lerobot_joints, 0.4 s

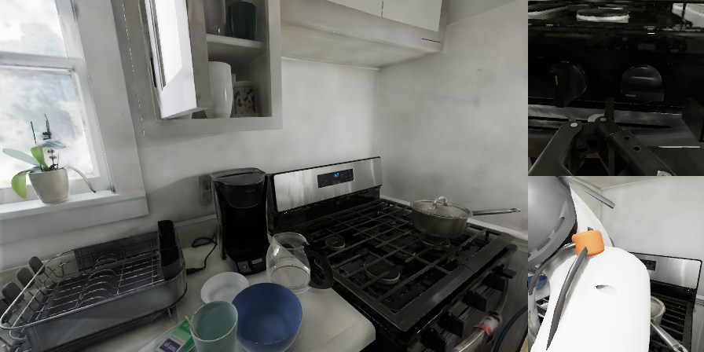R joints -70 67 -32 -115 93 69 2, 142 -407 -59, 99 8 -14, 8 -100 1, 66. Camera 53 673 481, 85 -48 -23, -50 -86 -4
{"j1.pos": -70.2, "j2.pos": 67.3, "j3.pos": -32.0, "j4.pos": -115.1, "j5.pos": 92.6, "j6.pos": 68.6, "j7.pos": 1.7, "grip.pos": 75}

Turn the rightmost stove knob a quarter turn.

{"done": true}
